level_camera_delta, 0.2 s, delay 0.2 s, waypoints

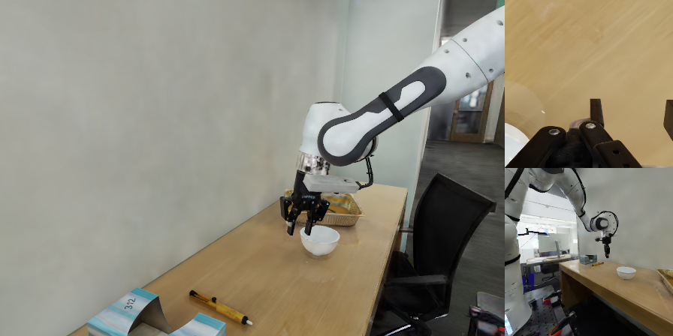R 131 352 752, -15 99 -1, -94 -14 -30, 49. Camera 499, 0 23 97, 100 -1 0

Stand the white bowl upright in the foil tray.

R561496547497528508502
